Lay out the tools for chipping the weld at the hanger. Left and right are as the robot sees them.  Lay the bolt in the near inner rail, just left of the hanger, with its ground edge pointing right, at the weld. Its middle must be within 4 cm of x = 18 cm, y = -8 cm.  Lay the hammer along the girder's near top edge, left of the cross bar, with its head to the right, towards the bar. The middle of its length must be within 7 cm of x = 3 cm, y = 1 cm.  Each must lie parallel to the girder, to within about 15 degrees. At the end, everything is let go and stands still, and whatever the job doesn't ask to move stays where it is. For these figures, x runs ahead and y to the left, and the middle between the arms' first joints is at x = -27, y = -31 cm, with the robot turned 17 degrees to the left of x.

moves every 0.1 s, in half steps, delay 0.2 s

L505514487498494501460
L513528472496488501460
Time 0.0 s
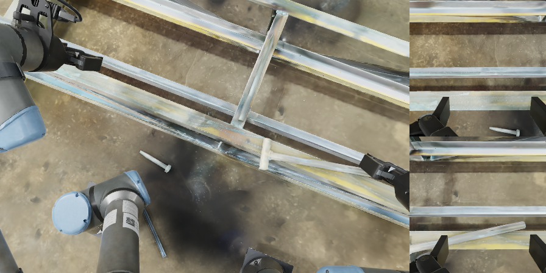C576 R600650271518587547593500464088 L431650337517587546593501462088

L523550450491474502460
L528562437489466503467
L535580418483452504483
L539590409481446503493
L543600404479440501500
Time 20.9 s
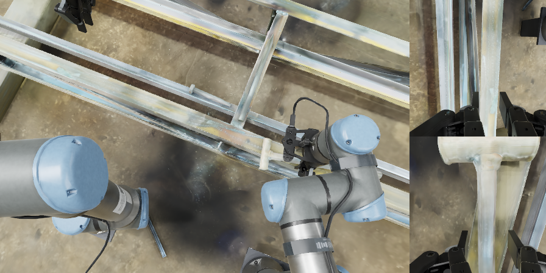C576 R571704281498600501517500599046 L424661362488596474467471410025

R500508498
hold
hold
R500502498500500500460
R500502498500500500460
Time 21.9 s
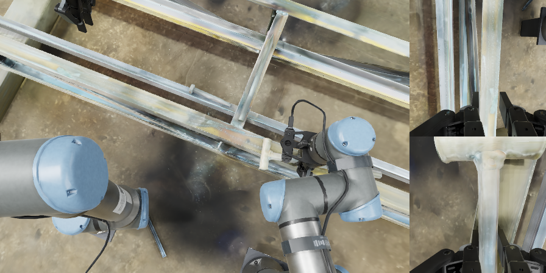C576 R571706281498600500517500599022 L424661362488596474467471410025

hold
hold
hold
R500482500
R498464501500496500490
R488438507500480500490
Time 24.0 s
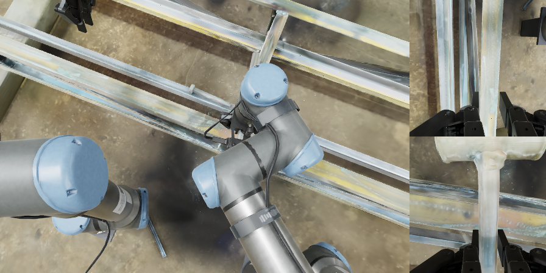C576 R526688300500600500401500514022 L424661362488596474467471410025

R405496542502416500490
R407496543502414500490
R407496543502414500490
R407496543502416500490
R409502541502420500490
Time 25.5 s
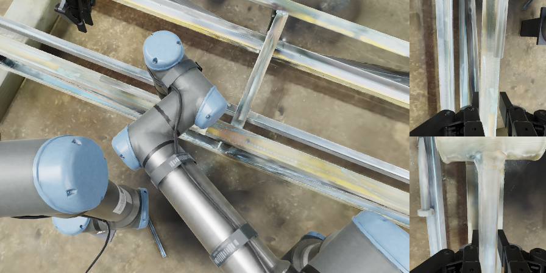C576 R481695319498600500463499407022 L424661362488596474467471410025

R497528503
R497538503
R497536503
R500528502
R500522500
R500510500
R500506500
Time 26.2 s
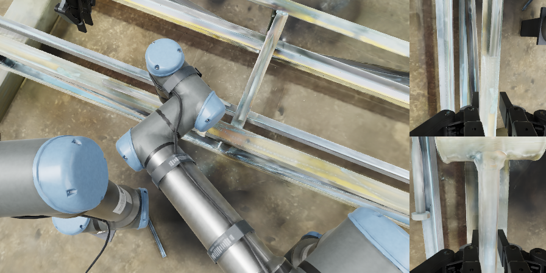C576 R481702319498600500463499407022 L424661362488596474467471410025

hold
hold
R500500502502500500528
R500500502502500500528
R500500502500500500528
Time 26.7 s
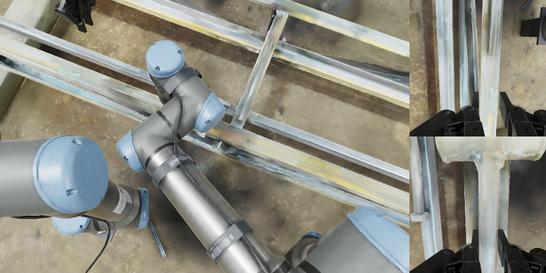C576 R481703319498600500463499407022 L424661362488596474467471410025

R502498500500500500519
R500482500500500500506
R502470500
R504440499
R507426498
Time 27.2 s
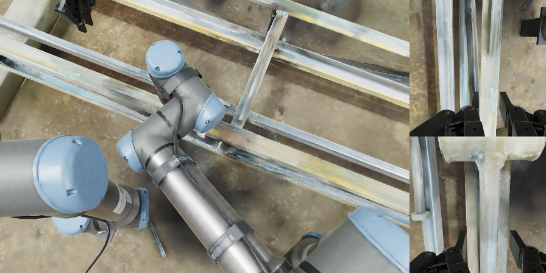C576 R480702319498600500463500407050 L424661362488596474467471410025

R520410493
R532408489
R541414485
R541424484
R539442485
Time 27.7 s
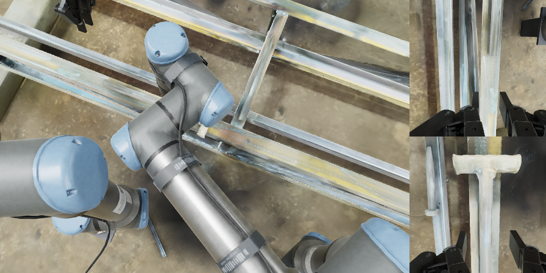C576 R484685318498600500463500407050 L424661362488596474467471410025

R534448488
R520470495
R509484496
hold
hold
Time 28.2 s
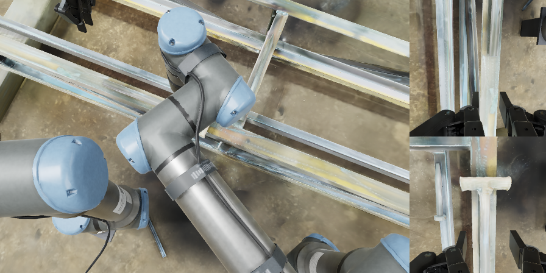C576 R491674315498600501463500407050 L424661362488596474467471410025

hold
hold
hold
hold
hold
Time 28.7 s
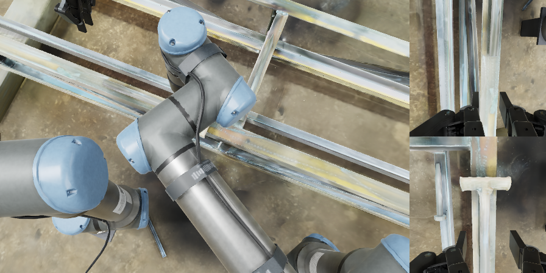C576 R491673315498600501463500407050 L424661362488596474467471410025

hold
hold
hold
hold
hold
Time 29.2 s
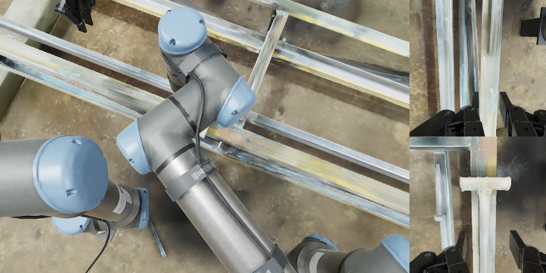C576 R491673315498600501463500407050 L424661362488596474467471410025

hold
hold
hold
hold
hold
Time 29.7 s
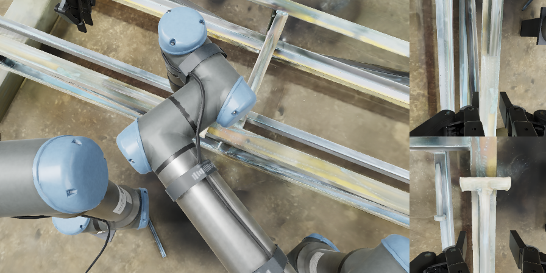C576 R491673315498600501463500407050 L424661362488596474467471410025

done
